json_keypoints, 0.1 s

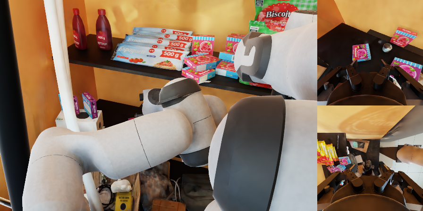R 332 -215 771, 0 0 -100, -100 0 0, 85. L 682 290 466, 54 33 -77, 52 -86 0, 74. Camera -328 -134 1264, 78 29 -55, 35 -94 0
{"right": {"points": [332.6, -214.6, 891.4, 384.6, -215.3, 771.2, 279.7, -215.0, 771.5]}, "left": {"points": [617.0, 250.8, 558.9, 706.7, 250.3, 466.3, 658.1, 330.6, 466.4]}}

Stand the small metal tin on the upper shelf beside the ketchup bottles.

{"left": {"points": [638.0, 241.5, 544.3, 727.9, 240.8, 452.0, 680.6, 321.8, 452.9]}}
